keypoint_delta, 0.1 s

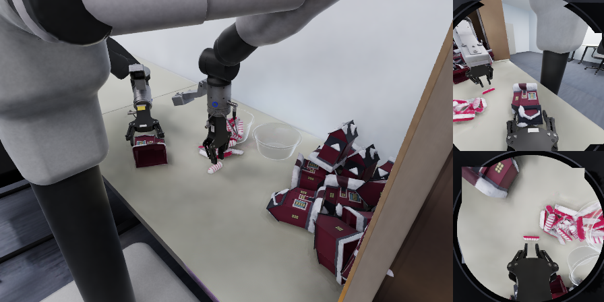R -17 477 667, 0 100 0, 64 0 77, 21. L -236 490 768, 20 37 -91, -98 0 -22, 70. Camera 522, 1 56 83, 100 -2 0

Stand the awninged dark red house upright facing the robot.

R500500500497500497503500503 L500500500504500501495500499
